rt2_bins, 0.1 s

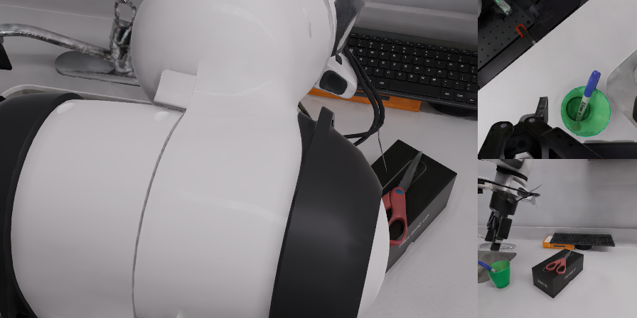R 394 42 169, -31 33 -89, 68 73 3, 82. Camera -196 -78 885, 65 11 -75, 17 -99 0

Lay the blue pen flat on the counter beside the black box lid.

0 128 129 126 129 131 125 0
